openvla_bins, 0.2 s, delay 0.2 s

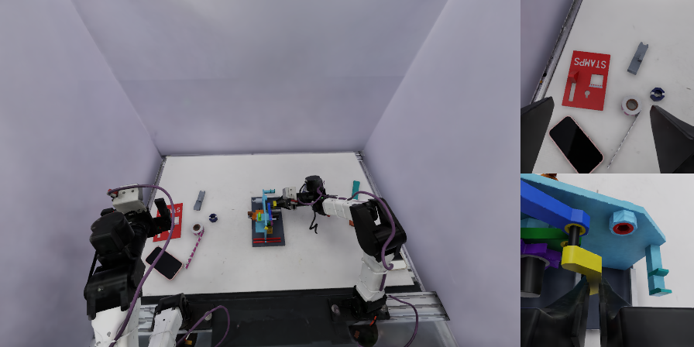R 69 132 900, -96 13 23, -5 -95 32, 10. L -328 122 611, -24 -48 84, 97 -19 16, 94. Camera 878, 0 -62 -79

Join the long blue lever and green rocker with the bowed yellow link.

128 127 125 118 129 127 0 128 128 128 128 128 128 252
